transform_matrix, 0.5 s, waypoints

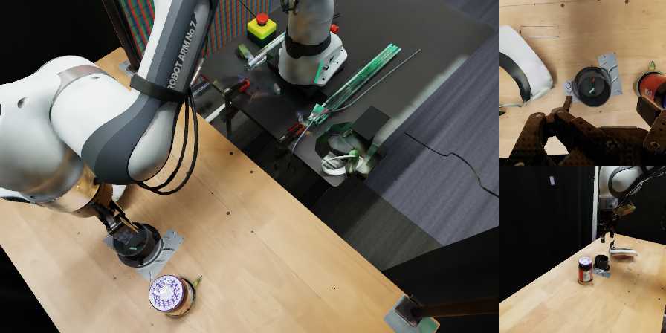R 640 117 191, -8 0 -100, 1 100 -1, 88. Camera 585 424 785, -30 -33 -89, -75 66 1
matrix: -0.997 0.005 -0.075 0.640 0.005 1.000 -0.005 0.117 0.075 -0.005 -0.997 0.191; gripper: 0.088

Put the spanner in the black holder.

done
